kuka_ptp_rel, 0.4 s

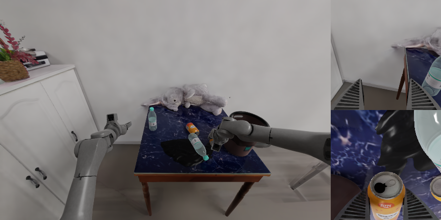R joints 9 -58 -88 -97 -58 -1 57, 649 -320 58, 55 -21 -81, 47 88 10, 69. L joints 49 4 -8 -116 -13 54 7, 684 314 171, 88 9 -46, 15 -99 8, 92. Base. Camera 48 28 696, 84 0 -54, 0 -100 0

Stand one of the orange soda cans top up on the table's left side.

R: PTP_REL {A1 0.15, A2 0.18, A3 0.07, A4 -0.49, A5 0.05, A6 -0.16, A7 0.44}
R: GRIP(63.7)
L: PTP_REL {A1 0.00, A2 0.05, A3 -0.04, A4 0.00, A5 -0.11, A6 0.00, A7 -0.05}
L: GRIP(92.6)
